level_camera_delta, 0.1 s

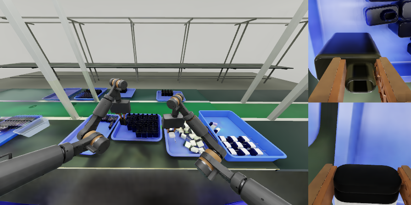R 123 502 414, -4 100 3, 99 4 13, 37. L -241 453 504, 0 100 0, 100 0 -6, 17. Base. Camera 613, 0 53 85, 100 0 0

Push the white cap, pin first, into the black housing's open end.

R499500499499499501463 L500500500500500500483 B500500500
